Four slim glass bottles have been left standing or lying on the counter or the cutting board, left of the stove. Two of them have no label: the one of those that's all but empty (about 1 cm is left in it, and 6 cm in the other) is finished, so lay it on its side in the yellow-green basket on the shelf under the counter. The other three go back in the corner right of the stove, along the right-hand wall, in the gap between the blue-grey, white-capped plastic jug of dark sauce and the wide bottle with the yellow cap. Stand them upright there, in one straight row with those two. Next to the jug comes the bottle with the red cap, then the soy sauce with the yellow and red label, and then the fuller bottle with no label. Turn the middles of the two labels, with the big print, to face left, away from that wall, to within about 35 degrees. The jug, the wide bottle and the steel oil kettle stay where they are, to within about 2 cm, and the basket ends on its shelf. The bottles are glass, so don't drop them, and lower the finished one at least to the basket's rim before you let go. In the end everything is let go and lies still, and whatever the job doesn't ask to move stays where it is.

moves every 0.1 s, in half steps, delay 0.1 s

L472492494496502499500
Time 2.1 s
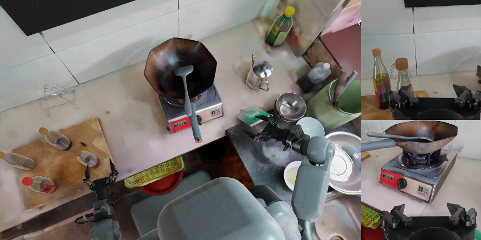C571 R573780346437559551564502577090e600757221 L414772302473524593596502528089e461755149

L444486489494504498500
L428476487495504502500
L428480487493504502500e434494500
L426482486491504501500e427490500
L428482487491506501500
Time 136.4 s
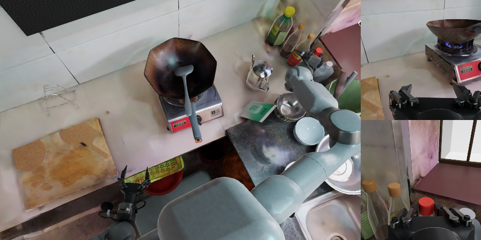C571 R666776437557541571577502437032e625697305 L452784299506537593600500494087e381718183

R504506500
R501508498
R500508500
R500508500
R500508500
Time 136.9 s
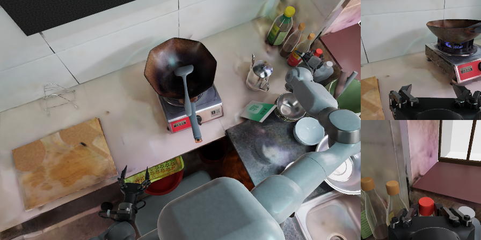C571 R667778437557542571577502437032e624698306 L452784299506537593600500494087e381718183

R500508500
R500508500
R500500500
R500500500
hold
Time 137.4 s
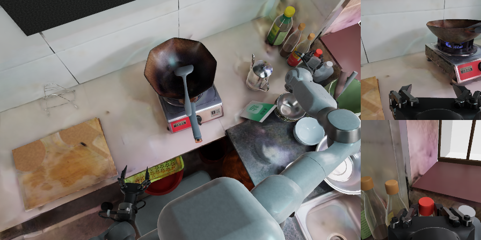C571 R667778437557541571577502436032e624698306 L452784299506537593600500494087e381718183

hold
hold
R500500500500500500518
R500500500500500500518
R500500500500500500516
R500500500500500500505
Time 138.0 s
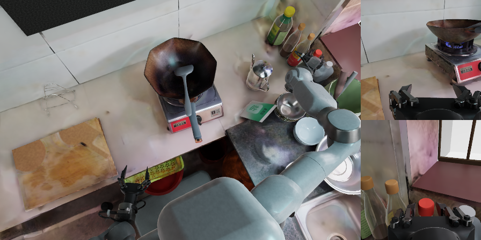C571 R667779437557541571577502436047e624698306 L452784299506537593600500494087e381718183

hold
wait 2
R494482493
R489464485
R481436478502500501511
R476418469502500501511
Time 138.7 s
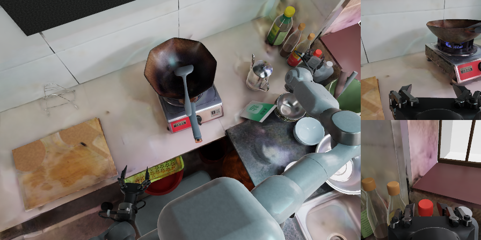C571 R665774435557542571577501437051e626696304 L452784299506537593600500494087e381718183

R484442481504500501508
R497476497
R502496501
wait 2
R485502479497498507500
R467508457496496516500
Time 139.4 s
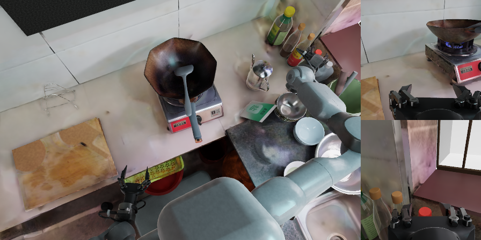C571 R662766431557542571577503437060e631692297 L452784299506537593600500494087e381718183

R465508448497496520500
R466508448497496520500
R465506448495496518500
R465508446495496518500
R465508448497496520495
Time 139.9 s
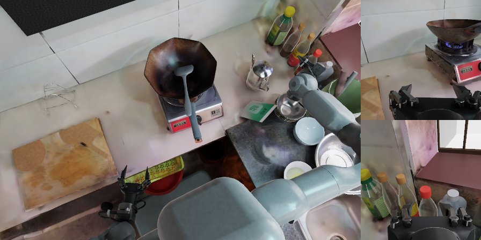C571 R652770419546553571578513439060e636687287 L452784299506537593600500494087e381718183

R465508446497496520495
R466510444495496518491
R466512444495496518494
R466512444495496519491
R468510445495496519494
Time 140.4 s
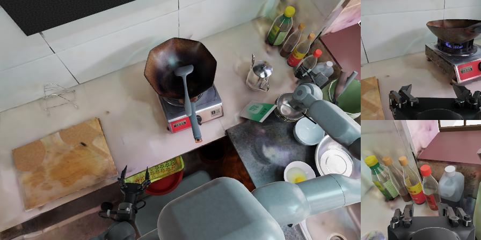C571 R642772406533563571578525442050e640682275 L452784299506537593600500494088e381718183

R468510445497496520491
R469512443497496520493
R469512441495496518495
R469510443495496518500
R466512444495496519500e506498446
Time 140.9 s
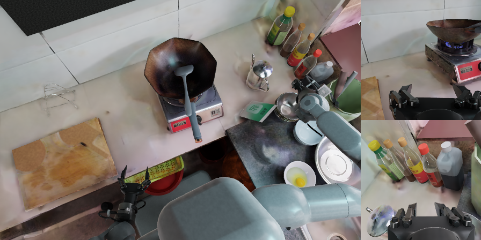C571 R632776392518570569575536444040e642678263 L452784299506537593600500494088e381718183

R469512443495496519500e504500446
R468510445497496520500
R468512445495498519500
R469514443495498519500
R466512444497496520500
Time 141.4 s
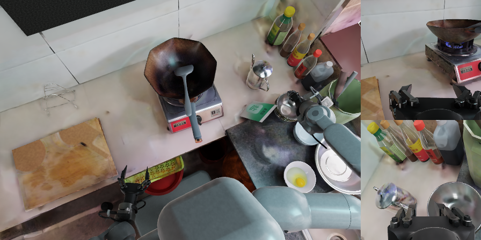C571 R623779379502575566570546445040e642677251 L452784299506537593600500494088e381718183

R471514442495496519500
R471514442495496519500
R470512443495498519500e496508449
R469514443495498519500e494514448
R468516451497498520500
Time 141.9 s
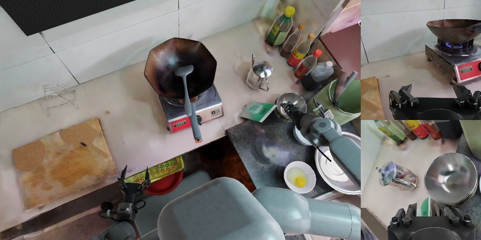C571 R614782365486577563563556446040e641676241 L452784299506537593600500494088e381718183

R469518458495498518500
R478516468496498511500
R479518481498498510500
R481520488499498508500e501524492
R486520492498500506500e502528494
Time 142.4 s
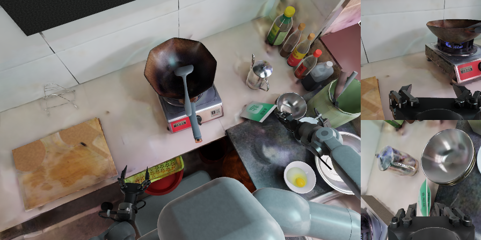C571 R607787357475576560557562446040e641677236 L452784299506537593600500494088e381718183

R488514498498500506500
R491512496
R493510502
R494508504
R493508506501500503500e501522498
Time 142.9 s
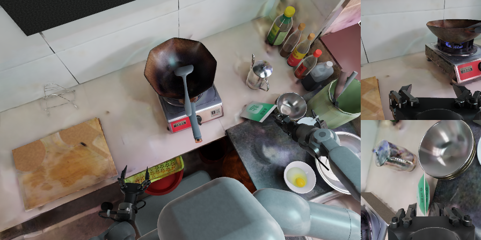C571 R605790356473576559555563445040e641681236 L452784299506537593600500494088e381718183

R496510505e501524496
R496510505
R499506502
hold
hold
